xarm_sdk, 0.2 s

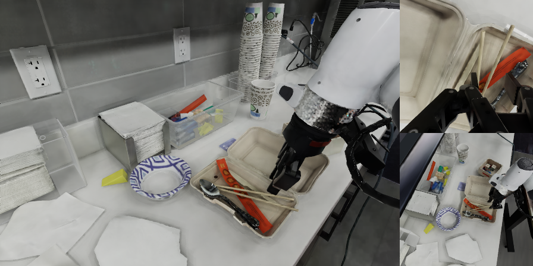R 443 113 81, 23 5 -97, -19 98 1, 39. Camera 393 495 431, 45 -71 -54, -84 -54 1
arm.set_servo_cartesian([442.8, 112.6, 81.3, 179.5, 13.7, -169.2])
arm.set_gripper_position(372)

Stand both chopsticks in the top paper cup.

arm.set_servo_cartesian([448.0, 117.2, 72.8, 180.0, 14.9, -168.8])
arm.set_gripper_position(368)
